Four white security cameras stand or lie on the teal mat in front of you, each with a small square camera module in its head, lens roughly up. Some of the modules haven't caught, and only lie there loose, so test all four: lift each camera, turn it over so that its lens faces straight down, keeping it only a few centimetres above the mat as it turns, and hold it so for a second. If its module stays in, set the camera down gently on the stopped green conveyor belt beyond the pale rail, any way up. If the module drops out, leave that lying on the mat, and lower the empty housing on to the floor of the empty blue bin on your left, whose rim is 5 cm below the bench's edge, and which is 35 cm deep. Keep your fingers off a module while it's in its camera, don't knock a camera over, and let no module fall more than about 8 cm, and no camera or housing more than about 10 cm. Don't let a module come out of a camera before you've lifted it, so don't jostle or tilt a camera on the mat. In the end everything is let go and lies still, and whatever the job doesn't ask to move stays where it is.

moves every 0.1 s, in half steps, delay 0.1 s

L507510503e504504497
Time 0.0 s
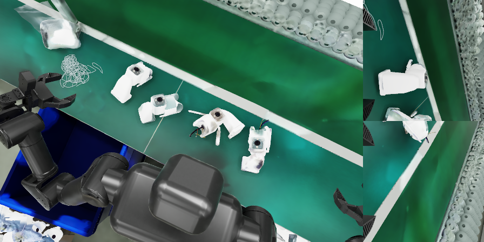C577 R644735248484558580598500520094e587737164 L393736339562558553564501423094e387742240

L525534511500498500500e512512488
L551564521500494500500e526522475
L578586522500494500500e538530464
L602594519502494498500e547532458
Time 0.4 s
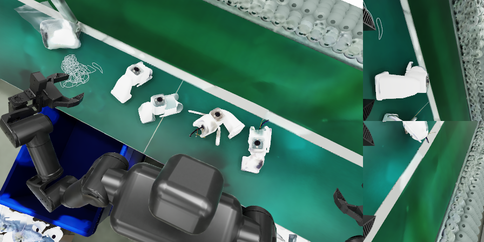C577 R644735248484558580598500520094e587737164 L404749344559557557569502427094e392746235

L614588512503494493500e550532456
L617574506504494491500e552528455
L610554501504494491500e549522458
L591534496504494491500e541516468
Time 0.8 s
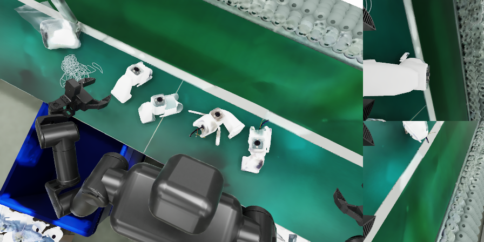C577 R644735248484558580598500520094e587737164 L423762346558553562573501431094e400751229

L558518495503496493500e526508479
L526508495e510502490
L508500498
hold
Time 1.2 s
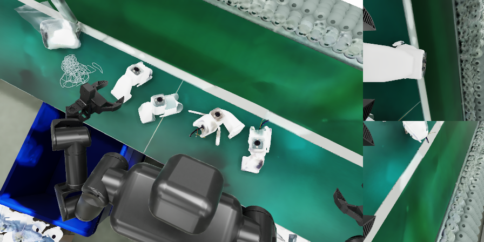C577 R644735248484558580598500520094e587737164 L430765346558550564574500433094e404752226

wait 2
L507506507
L515512515
L516516519
L516516521
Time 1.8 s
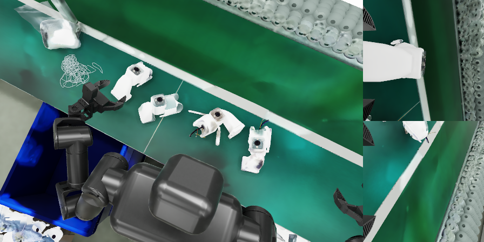C577 R644735248484558580598500520094e587737164 L433767348558550564574500433094e404753227

L514514522e489498514
L516514519e486496513
L516516517
L518516517
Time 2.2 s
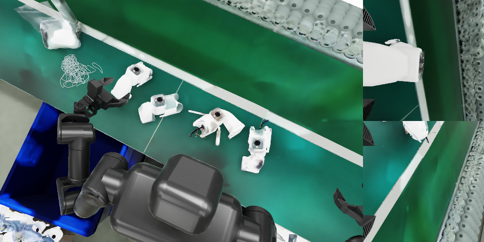C577 R644735248484558580598500520094e587737164 L436770352558550564574500433094e403753230

L516510517
L511510516
L509510515
L509510513
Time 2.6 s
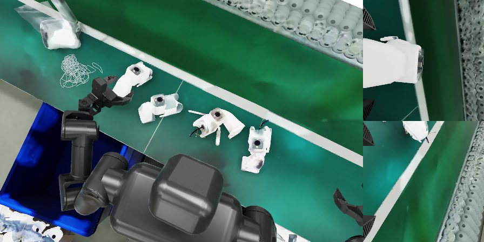C577 R644735248484558580598500520094e587737164 L439772354558550564574500433094e403754232

L509508513e489496508
L506506511e489494508
L508508509
L507508507
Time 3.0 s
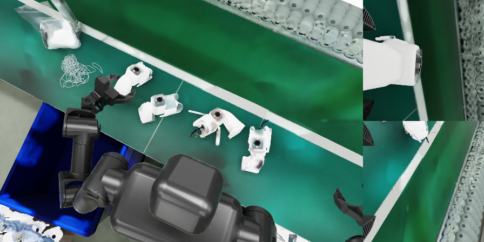C577 R644735248484558580598500520094e587737164 L441774356558550564574500433094e402754234

L503502506500500500460
L499500504500500500460
L496500503500500500460
L498500502500500500460
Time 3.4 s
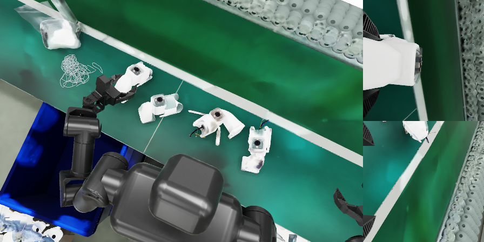C577 R644735248484558580598500520094e587737164 L441774357558550564574500433063e402754235

L500502500500500500460
L500500500500500500460
L500500500500500500460
L500480500
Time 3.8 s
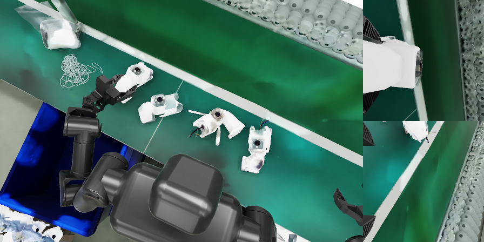C577 R644735248484558580598500520094e587737164 L441774357558550564574500433063e402754235

L500460500
L500466502
L501480504
L500492502
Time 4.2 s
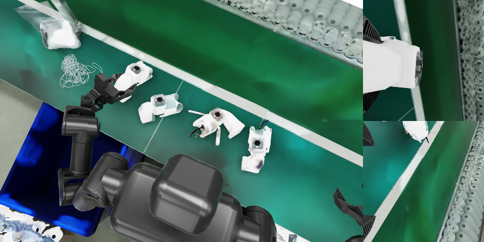C577 R644735248484558580598500520094e587737164 L441770357558551564574499433063e401754236

L500492502
L500492502
L502494500
L502496500
hold
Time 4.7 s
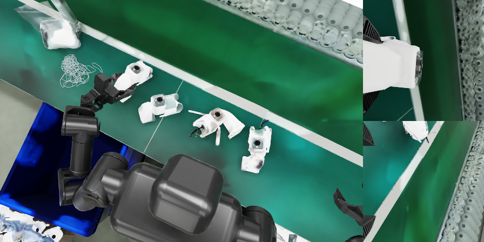C577 R644735248484558580598500520094e587737164 L441769357558550564574500433063e401753236

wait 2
L489500504511504512490
L479500508521508522490
L474506505522510528490
L476508505520510529490
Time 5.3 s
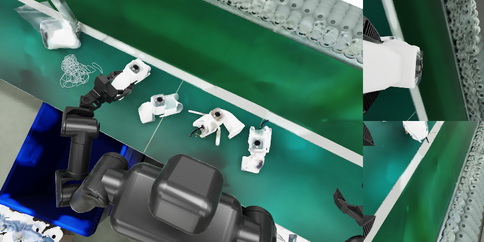C577 R644735248484558580598500520094e587737164 L438768359555549567569518430063e398751234

L476504505520510529490
L476504505520510529490
L476504505520510531490
L475504507520510531490
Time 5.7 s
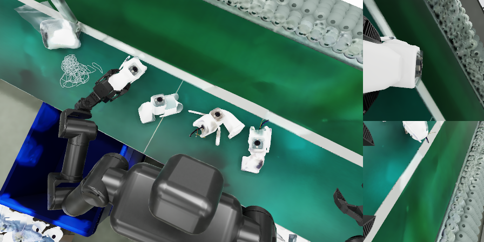C577 R644735248484558580598500520094e587737164 L434767360550549571557543430063e393747231

L477502507520512529490
L476504505520512529490
L476504505520510531490
L476504505520510531490
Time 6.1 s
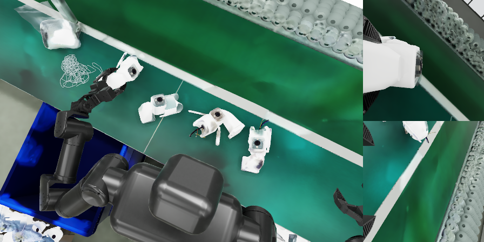C577 R644735248484558580598500520094e587737164 L429766362546547575536567435063e389742230

L479504506518510531490
L477506507518510531490
L481504506520512529490
L478506504520512529490
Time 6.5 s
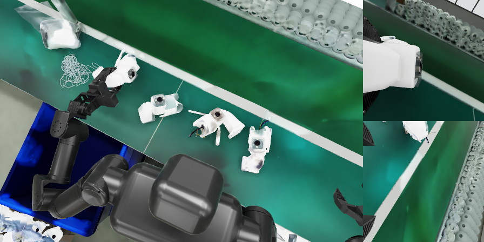C577 R644735248484558580598500520094e587737164 L426766363543545578514582445063e385738230

L478508504518510531490
L481508506518510531490
L485506505520510531490
L482506503520510531490
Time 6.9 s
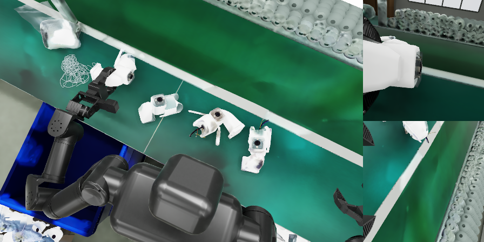C577 R644735248484558580598500520094e587737164 L423767364539542582490590458063e382734231

L484506503518512531490
L483504505518510529490
L485502505520510529490
L486504503520510531490
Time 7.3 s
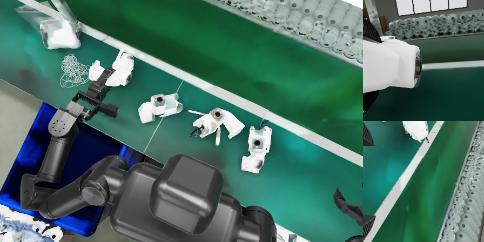C577 R644735248484558580598500520094e587737164 L421767365538539584470591471063e380731231

L486502503520510531490
L489500504520510531490
L491496504520510531490
L494492501520510529490
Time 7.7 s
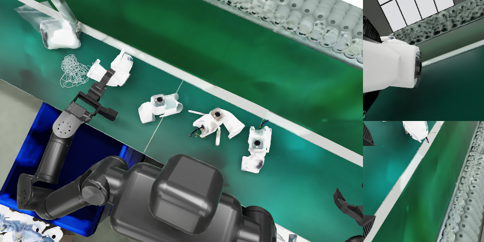C577 R644735248484558580598500520094e587737164 L419767365536535586448584488063e379729231

L496488501522510528490
L496486503522512528490
L498486502522512528490
L498484502524510528490
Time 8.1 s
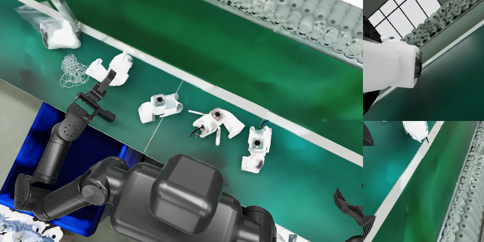C577 R644735248484558580598500520094e587737164 L419765365537529588430572506063e378728230

L500486500524508528490
L500490498524508528490
L500490498524508528490
L500490498524508528490
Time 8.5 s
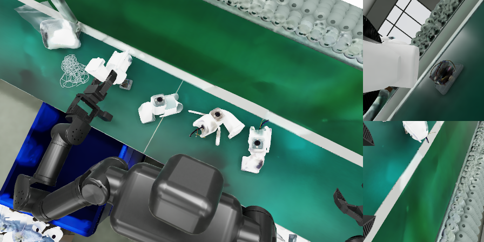C577 R644735248484558580598500520094e587737164 L419761366538520590416550524063e378727229

L500492498524506528490
L498494498524504528490
L498494498523504526490
L498492500525504526490
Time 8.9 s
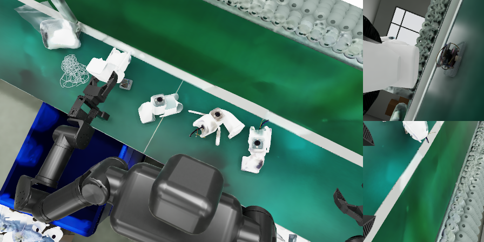C577 R644735248484558580598500520094e587737164 L419760365538512592410526534063e379728228

L498488500526504528490
L498486500526502528490
L498490500515500515490
hold
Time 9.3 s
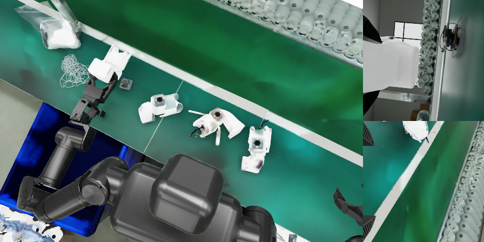C577 R644735248484558580598500520094e587737164 L419758366538506592408508538063e380729228

hold
hold
hold
hold
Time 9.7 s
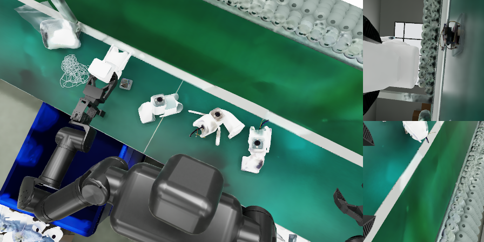C577 R644735248484558580598500520094e587737164 L419758366538505592408507538063e380729228

hold
hold
hold
hold
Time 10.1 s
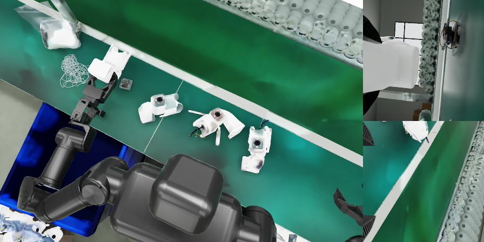C577 R644735248484558580598500520094e587737164 L419757365538505592408507538063e380729228

hold
hold
hold
L500470500
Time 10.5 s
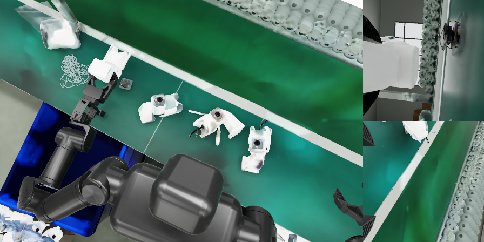C577 R644735248484558580598500520094e587737164 L419757366538505592408507537063e379728228

L500440500
L504422499
L506424499
L504456499492502479490
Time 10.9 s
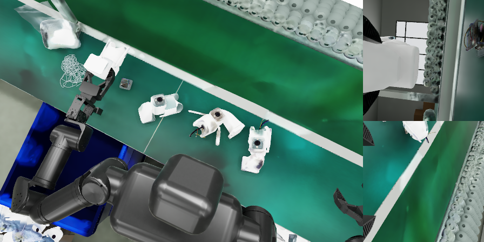C577 R644735248484558580598500520094e587737164 L419743366538505593408511537063e377725227

L504484499484500458490
L502500498472498432490
L504496499464496409490
L502496500461496404490
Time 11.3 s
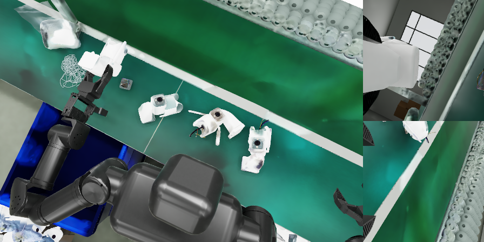C577 R644735248484558580598500520094e587737164 L419743365538505592430566526063e378725226

L500496500461496406490
L498498502461494406490
L500496502463494405490
L502498500463496403490
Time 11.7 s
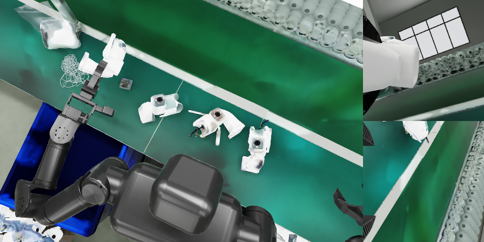C577 R644735248484558580598500520094e587737164 L419743366537505593493600497063e381730225

L502498500461496404490
L502498500461496404490
L504496499463494403490
L504496499463494403490
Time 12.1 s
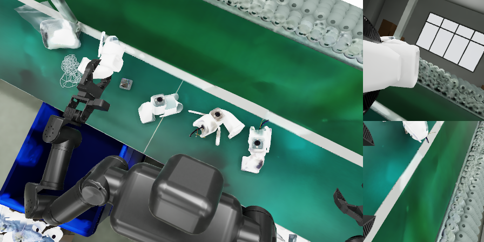C577 R644735248484558580598500520094e587737164 L418744366537507593554580473063e386736224

L508492498465496403490
L508488500473496424490
L506488501481498447490
L476448490488500458490
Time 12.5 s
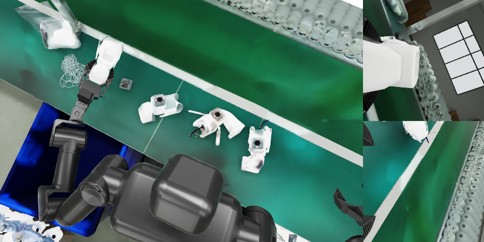C577 R644735248484558580598500520094e587737164 L418743365538507592589525462063e391741222

L441414481489498463490
L426396476492496469490
L428400475490496469490
L457438486495498485490
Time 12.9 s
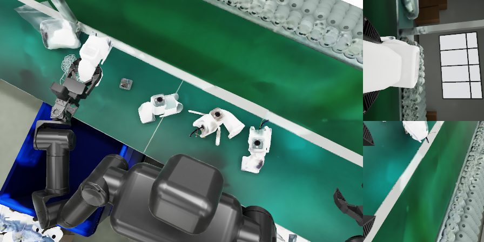C577 R644735248484558580598500520094e587737164 L405727361537506593593499463063e391740220

L485470497
L502494500
L502494500
L502494500
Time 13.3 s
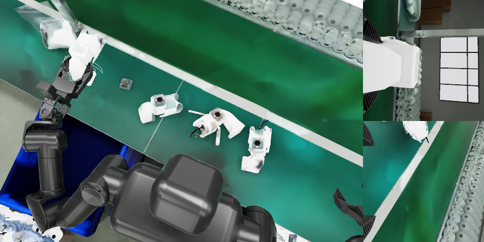C577 R644735248484558580598500520094e587737164 L404725361537507593593499463063e390739220

L502494500
L502494500
L502496500
hold
hold
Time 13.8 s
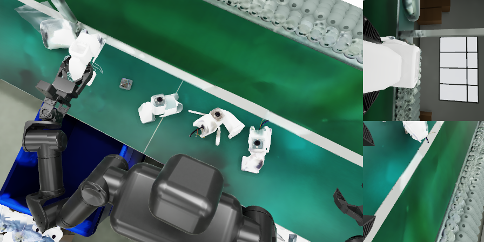C577 R644735248484558580598500520094e587737164 L404724360538506592592500462063e390738218

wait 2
L491508496e503498493
L468534480496498499490e505490475
L431574459490494500490e509478451
L400606428485492505490e513462432
L382624395482492510490e517448419
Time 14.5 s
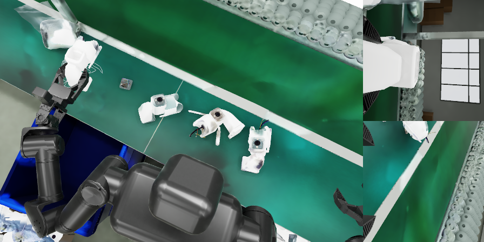C577 R644735248484558580598500520094e587737164 L391738349536511593593500464063e392732209

L373630360478492514490e520434415
L373624331473494518490e524424416
L384608311471496520490e526418424
L399580306472496524490e528418433
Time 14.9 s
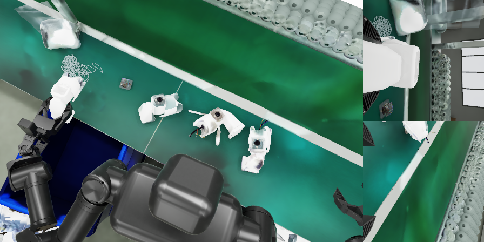C577 R644735248484558580598500520094e587737164 L370758320533528590593506465063e396720196

L422560318472498522490e528424446
L447538353477500517490e521440463
L468522408483500509490e512464479
L486510460493500503490e507486493
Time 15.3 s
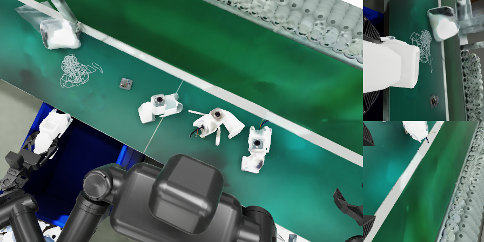C577 R644735248484558580598500520094e587737164 L359766291528545585592511463063e400709187

L494504489
L497504494
L497504496
L499504496
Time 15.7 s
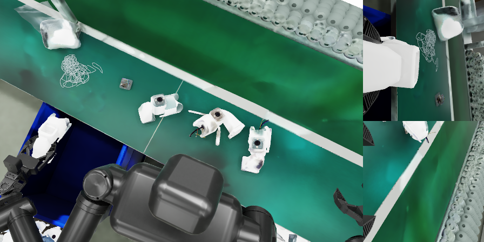C577 R644735248484558580598500520094e587737164 L358766290528546584592512463063e400708187

L499504496
L499502496
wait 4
L496516499498498500490e500506502
L489556494496494501490e502530508
L486610491494490501490e504560520
L498660492490490500490e506588531
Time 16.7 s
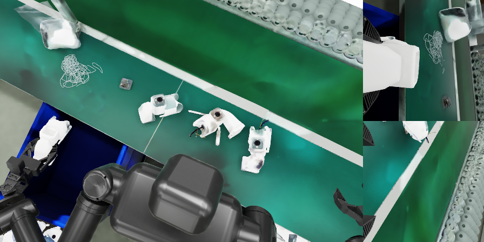C577 R644735248484558580598500520094e587737164 L356778288524549584593512466063e401715189

L522700498485492499490e511606547
L554724508483496497490e516614562
L593730518481504496490e521614575
L626720528481512496490e525608585
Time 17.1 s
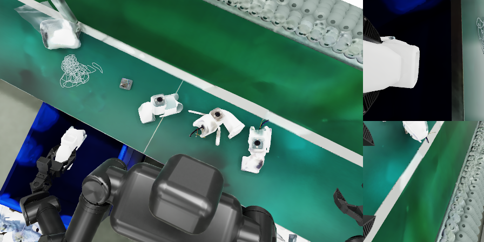C577 R644735248484558580598500520094e587737164 L369829287524562575593507465063e405737202

L646694537483518495490e528596590
L650662538485524497490e528580590
L636624537489524498490e524562583
L604584531491520498490e519544566
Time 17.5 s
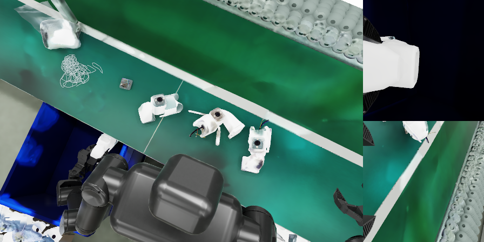C577 R644735248484558580598500520094e587737164 L395859292534569564587501451063e409750215

L563546520496512499490e512524540
L523514512e503508516
L503502504
L496498503
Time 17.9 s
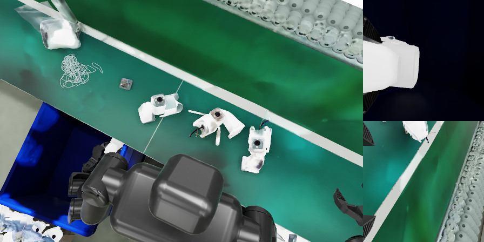C577 R644735248484558580598500520094e587737164 L404865294538570560585499447063e411755222

L496498503
L497498505
L497498505
hold
hold
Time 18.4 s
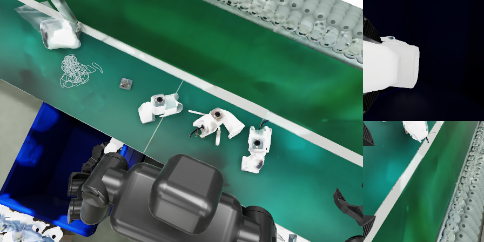C577 R644735248484558580598500520094e587737164 L403865294538570560585500447063e411755223

hold
L500508500
L500518500
L502518502
L502514502
L500506502500502500531
